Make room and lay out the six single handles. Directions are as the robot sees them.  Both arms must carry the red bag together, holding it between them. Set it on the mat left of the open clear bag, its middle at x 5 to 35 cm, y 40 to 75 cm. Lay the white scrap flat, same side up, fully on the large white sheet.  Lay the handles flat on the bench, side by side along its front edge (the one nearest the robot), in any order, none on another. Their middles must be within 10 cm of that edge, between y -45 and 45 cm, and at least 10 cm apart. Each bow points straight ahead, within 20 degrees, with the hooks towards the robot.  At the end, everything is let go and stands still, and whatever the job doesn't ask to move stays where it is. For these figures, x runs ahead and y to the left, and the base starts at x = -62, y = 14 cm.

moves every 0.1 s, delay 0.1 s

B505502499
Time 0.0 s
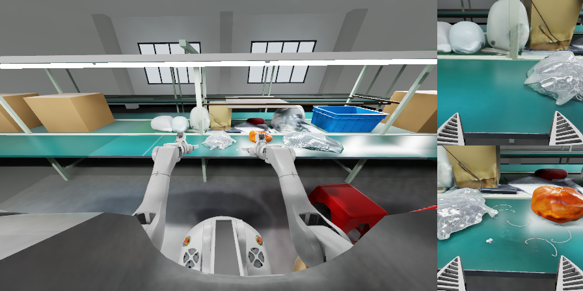C530 R558616441496546589600501504119e552592285 L445612443497543590600500503119e439592286 E500530

B509503499
B514505499
B518506499
B520507499
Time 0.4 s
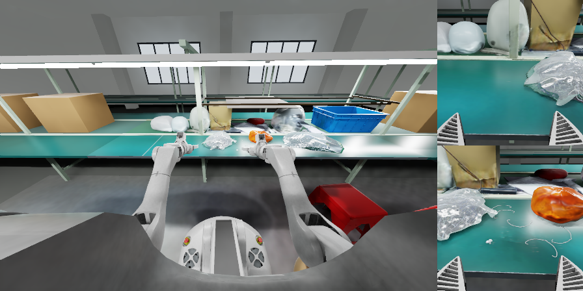C530 R557616442496546589600501504119e552592286 L445612444497543590600500503119e438592287 E500530

B521508500
B521508500
B521508499
B521508499
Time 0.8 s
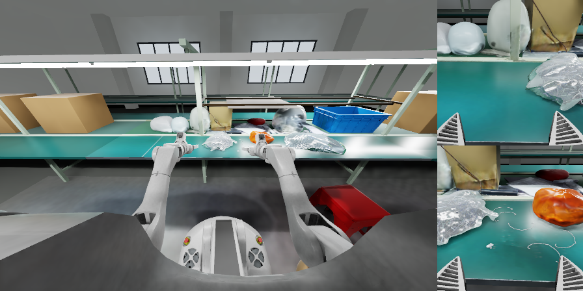C529 R557614440497546589600501503119e549590284 L444610443498543590600500502119e436590286 E500530

B521508499
B521508500
B521508500
B521508499
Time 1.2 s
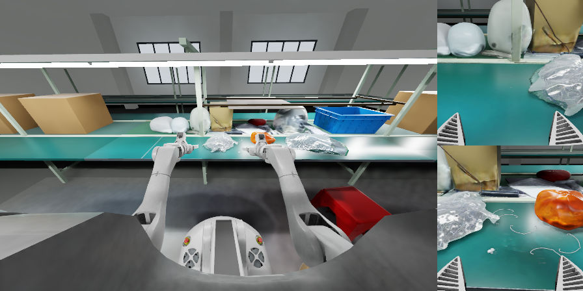C530 R558616443496546589600501504119e552592287 L445612444497543590600500503119e439592287 E500530

B521508499
B521509500
B521509500
B521509499
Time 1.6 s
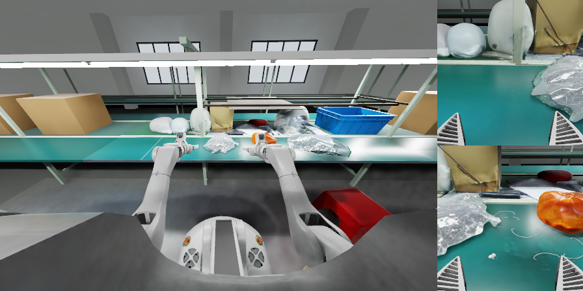C530 R558618442497546589600501503119e552594286 L446614445498543590600500502119e438593287 E500530

B521508499
B521508499
B521508499
B521508500
